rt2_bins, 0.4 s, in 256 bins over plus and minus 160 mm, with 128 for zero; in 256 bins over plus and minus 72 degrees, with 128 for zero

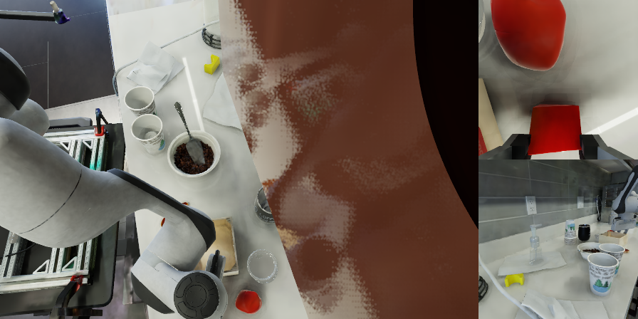R 429 -321 39, 0 0 -100, -27 -96 0, 36. Camera 494 -353 844, 4 45 -89, 100 -8 0

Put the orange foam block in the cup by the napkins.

0 128 128 144 128 128 128 143
